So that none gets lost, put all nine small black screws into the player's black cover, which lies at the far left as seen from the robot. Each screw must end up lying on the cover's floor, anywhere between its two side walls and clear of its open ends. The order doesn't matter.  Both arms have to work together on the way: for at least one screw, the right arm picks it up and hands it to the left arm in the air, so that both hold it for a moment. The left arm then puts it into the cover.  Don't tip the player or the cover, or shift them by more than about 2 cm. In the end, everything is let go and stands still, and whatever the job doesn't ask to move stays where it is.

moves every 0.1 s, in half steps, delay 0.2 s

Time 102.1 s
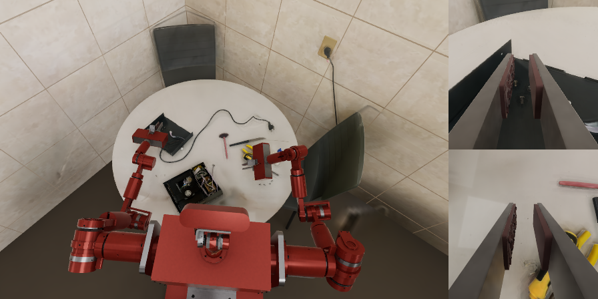C560 R536788395456587521497475597014e593761329 L418789465517536591598500481012e403772327

R648556431464542447500e514500501
R629534436472540453500e514500501
R578514460482526471500e508498501
R531504485493510488500e503498503
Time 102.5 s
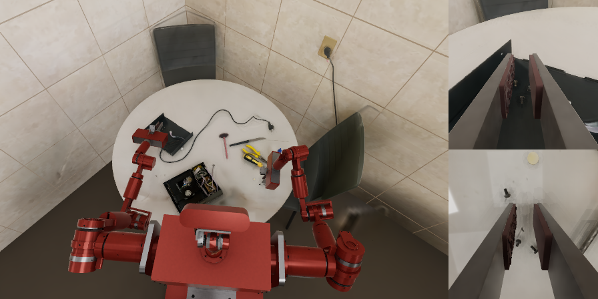C560 R566801381495600503521498598014e595761329 L418789465517536591598500481012e403772327

R506500498
hold
hold
hold
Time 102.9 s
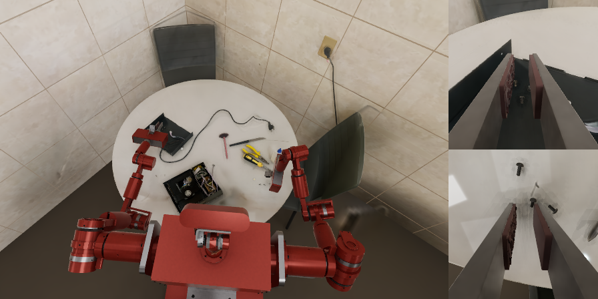C560 R570802379500600500525500597014e596761330 L418789465517536591598500481012e403772327

R501500502500508500494
R503502503500516500494
R503504503500516500500
R501502502500508500500
R501502502500510500500
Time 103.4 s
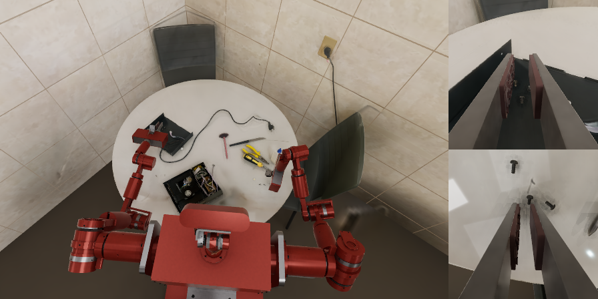C560 R570802380501600500534500594008e596761330 L418789465517536591598500481012e403772327

R501502502500516500500
R501502502500516500500
R501502502500508500500
R500504500
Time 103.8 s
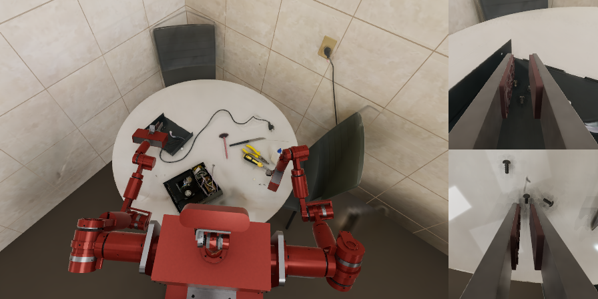C560 R571802380501600500543500590008e595761329 L418789465517536591598500481012e403772327

R500504500
R500504500
R500506500
R500506500
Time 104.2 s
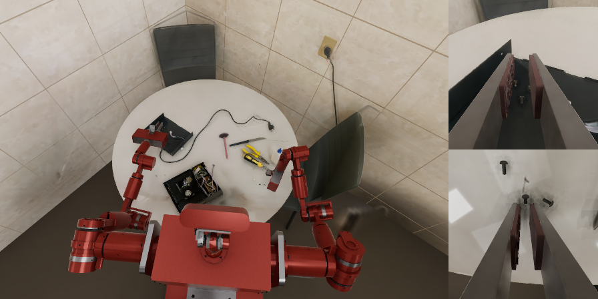C560 R571803380500600500543500590008e595761329 L418789465517536591598500481012e403772327

R500504500
R500504500
R500504500
R500504500
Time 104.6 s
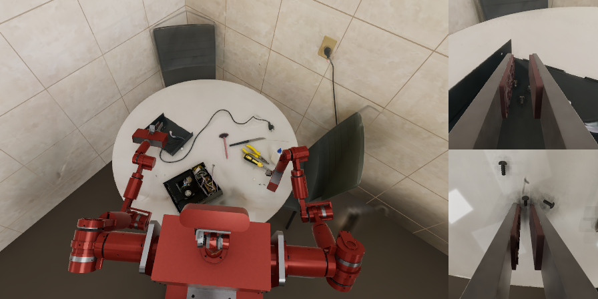C560 R571804380500600500544500590008e595762329 L418789465517536591598500481012e403772327

R500504500
R500506500
R500506500
R500500500
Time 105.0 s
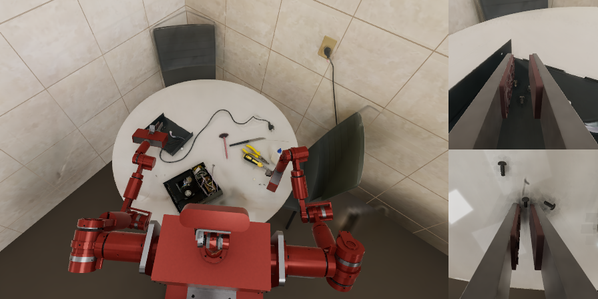C560 R570804380500600500544500590008e595762328 L418789465517536591598500481012e403772327

R500500500
R502500499
R500498500
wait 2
R500500500500500500492
R500500500500500500492
hold
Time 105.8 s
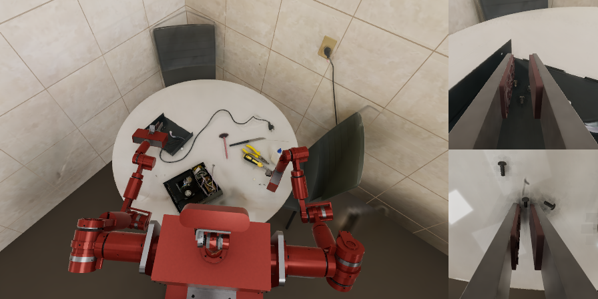C560 R570804380500600500544500590001e595762328 L418789465517536591598500481012e403772327

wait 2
R500492500
R500484500
R502478499
R500472500
R500482500
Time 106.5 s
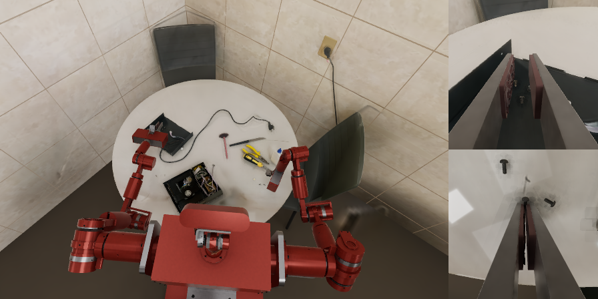C560 R571802380501600500544500590001e595761329 L418789465517536591598500481012e403772327

R500496500
hold
hold
R482498510502492506499e498500501
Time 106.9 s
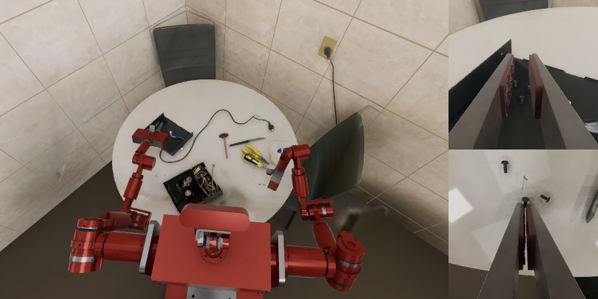C560 R571800380501600500543499590001e595760330 L418789465517536591598500481012e403772327

R437492533515470521499e496500498
R388480555529448538499e495504497
R352456566539438551499e492504496
R349434561543440553499e492504496
R374428548541454544499e493504495
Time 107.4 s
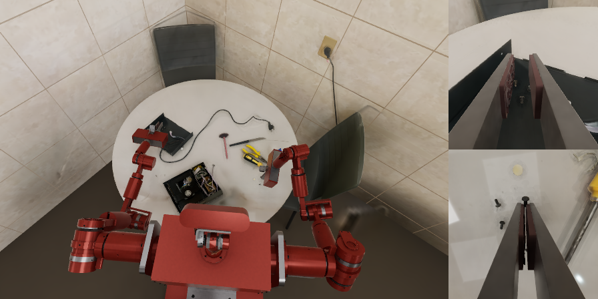C560 R549795391473595515512488599001e594760330 L418789465517536591598500481012e403772327

R421446526527474530499e496504495
R471478508510492512499e499502498
R496498501
hold
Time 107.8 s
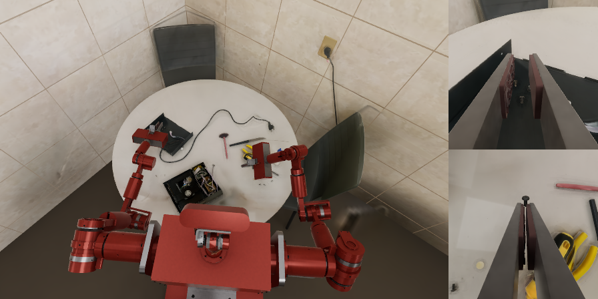C560 R531785397448582524495469595001e593761329 L418789465517536591598500481012e403772327

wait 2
L513494500500504500500e498498504
L550482501501512502500e498494510
L598468500504524505500e497490518
L643454495508536506500e497486525
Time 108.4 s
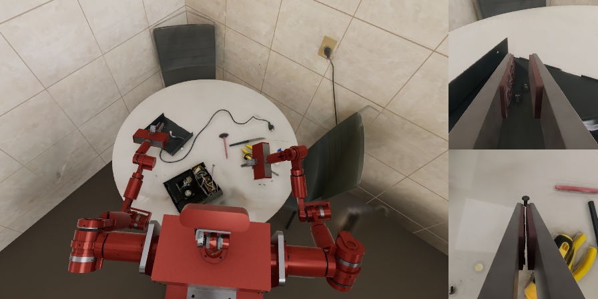C560 R531785397448582524495469595001e593761329 L423790464521538590597500478012e403772328

L674448477509544508500e500482531
L701448455509552511500e499480534
L713452430510558512500e499476540
L713462401510560515500e499474540
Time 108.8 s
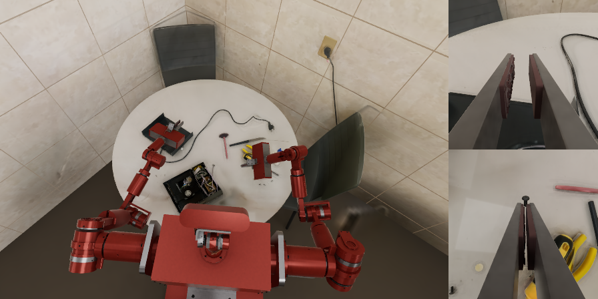C560 R531785397448582524495469595001e593761329 L460779459547534581585508448012e402769334

L702478374508562516500e500472538
L678496358508562519500e502472537
L649510350508558519500e502472534
L622520346507556518500e501474530
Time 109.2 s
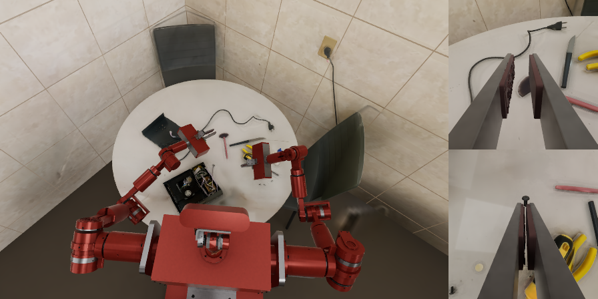C560 R531785397448582524495469595001e593761329 L504774434575537555551521416012e402763342

L592528356504548517500e502476524
L562530380504538515500e502480519
L538526410503530510500e501486514
L517516448501516507500e501492507
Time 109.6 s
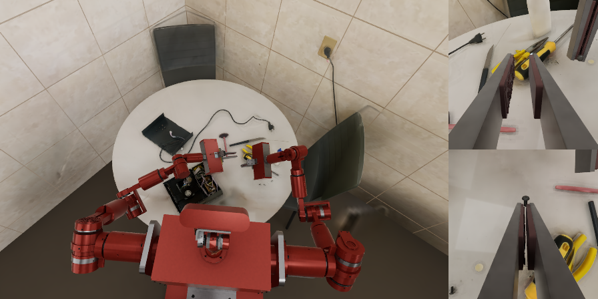C560 R531785397448582524495469595001e593761329 L525779403585546527514529405012e403758347

L506504479500506503500e501496504
hold
hold
hold
